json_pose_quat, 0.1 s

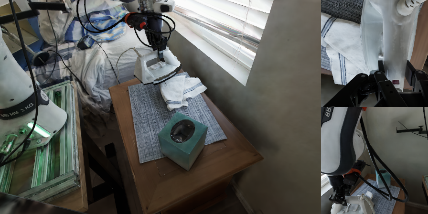R 489 133 177, -2 -5 -100, -16 99 -4, 35. Camera 276 -500 552, 18 66 -73, 91 -40 -13
{"arm": {"position": [0.489, 0.133, 0.177], "rotation": [0.009, 0.081, -0.996, 0.022], "gripper": 0.035}}

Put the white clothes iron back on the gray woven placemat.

{"arm": {"position": [0.484, 0.170, 0.190], "rotation": [-0.001, 0.084, -0.996, 0.012], "gripper": 0.000}}
